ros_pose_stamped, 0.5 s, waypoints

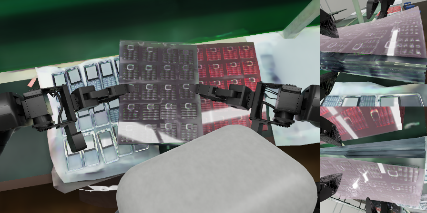R 336 -108 212, 41 71 -57, 9 59 80, 58. L 368 102 214, 21 -80 -56, 8 59 -80, 68. Camera 152 33 882, 22 -3 -97, -15 -99 0
right_pose: {position: {x: 0.3365, y: -0.1075, z: 0.2118}, orientation: {x: 0.135, y: 0.875, z: 0.434, w: 0.169}}
right_gripper: {position: 0.0582}
left_pose: {position: {x: 0.3680, y: 0.1018, z: 0.2140}, orientation: {x: -0.013, y: 0.884, z: -0.454, w: 0.113}}
left_gripper: {position: 0.0681}

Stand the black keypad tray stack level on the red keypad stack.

right_pose: {position: {x: 0.3496, y: -0.2984, z: 0.2063}, orientation: {x: 0.117, y: 0.871, z: 0.447, w: 0.166}}
right_gripper: {position: 0.0557}
left_pose: {position: {x: 0.3727, y: -0.1003, z: 0.2072}, orientation: {x: -0.025, y: 0.879, z: -0.463, w: 0.115}}
left_gripper: {position: 0.0644}
